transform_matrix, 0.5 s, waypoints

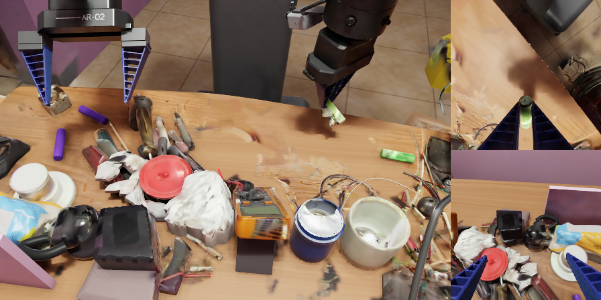R 345 -222 184, 82 11 -56, 14 -99 0, 103. L 196 127 71, -7 -7 -99, -67 74 0, 16. Camera 674 4 501, -63 -8 -78, -11 99 -1
right matrix: 0.552 0.137 0.822 0.345 0.074 -0.991 0.115 -0.222 0.830 -0.002 -0.557 0.184; gripper: 0.103
left matrix: -0.741 -0.668 -0.074 0.196 -0.664 0.745 -0.070 0.127 0.102 -0.003 -0.995 0.071; gripper: 0.016

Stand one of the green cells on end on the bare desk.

left matrix: -0.459 -0.883 -0.098 0.195 -0.863 0.469 -0.189 0.114 0.213 -0.002 -0.977 0.082; gripper: 0.000
